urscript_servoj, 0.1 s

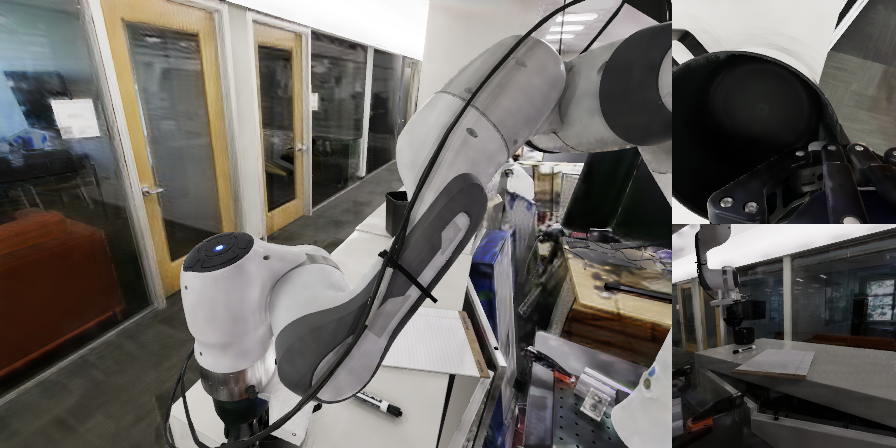R joints 18 41 22 -97 -24 133 31, 535 400 66, 2 -5 -100, -35 93 -5, 4. Camera 275 600 565, 49 -77 -40, -84 -55 3
servoj([0.3194, 0.7224, 0.3851, -1.6974, -0.4250, 2.3286, 0.5379])
rq_move(244)

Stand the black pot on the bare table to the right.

servoj([0.3057, 0.6651, 0.4033, -1.7118, -0.3980, 2.2868, 0.5203])
rq_move(255)
